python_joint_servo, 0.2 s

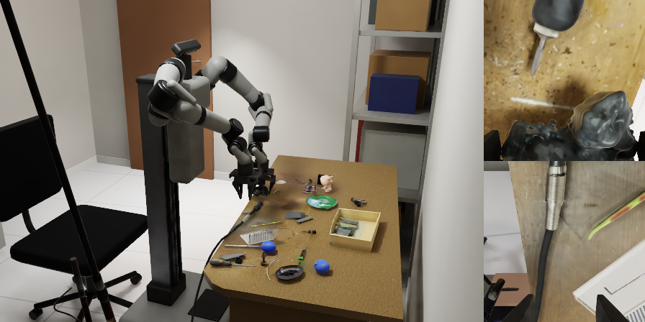R joints -71 64 -92 -127 10 51 -43, 309 -182 117, 1 -1 -100, 100 1 1, 32. L joints -42 31 -74 -116 39 84 -4, 290 45 42, -4 0 -100, -96 -27 4, 72. Camera 851 -1642 821, -33 88 -34, 93 36 0
right.servo_j([-1.236, 1.124, -1.604, -2.216, 0.173, 0.882, -0.751])
right.gripper.move(0.032)
left.servo_j([-0.737, 0.548, -1.286, -2.019, 0.684, 1.466, -0.078])
left.gripper.move(0.072)

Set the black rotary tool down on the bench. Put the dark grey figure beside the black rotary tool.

right.gripper.move(0.034)
left.servo_j([-0.736, 0.528, -1.305, -1.967, 0.652, 1.417, -0.070])
left.gripper.move(0.031)
